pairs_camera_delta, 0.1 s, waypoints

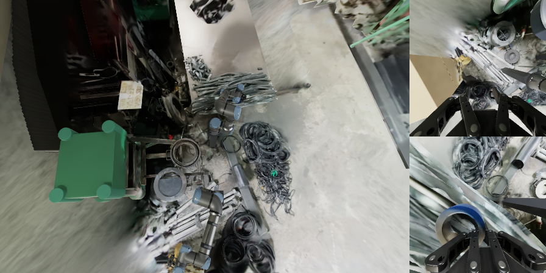R 372 -424 2334, 0 29 96, -61 76 -23, 17. L -174 974 1572, 0 29 96, 33 -90 27, 60. Camera 2182, 0 -29 -96

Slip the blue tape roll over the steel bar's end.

R: position x=+0 y=+0 z=-3 rotation rx=-0.2 ry=-0.1 rz=-0.2 grip=-17 | L: position x=+0 y=+0 z=+1 rotation rx=+0.0 ry=-0.1 rz=-0.3 grip=-1
